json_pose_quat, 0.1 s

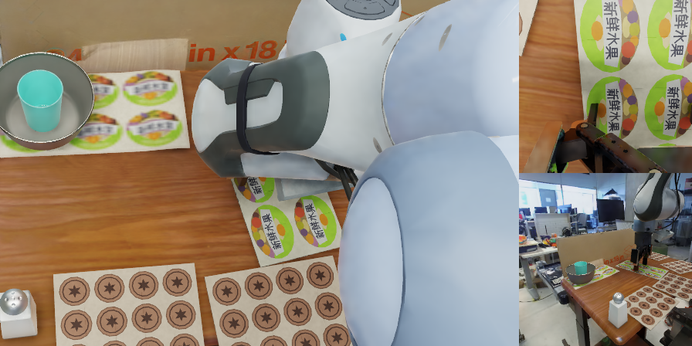R 575 -19 8, -1 1 -100, -23 97 1, 85. Camera 159 196 861, 43 -20 -88, -8 -98 19
{"arm": {"position": [0.575, -0.019, 0.008], "rotation": [0.004, 0.114, -0.993, -0.003], "gripper": 0.085}}

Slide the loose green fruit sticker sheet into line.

{"arm": {"position": [0.573, -0.019, 0.013], "rotation": [0.003, 0.115, -0.993, -0.003]}}
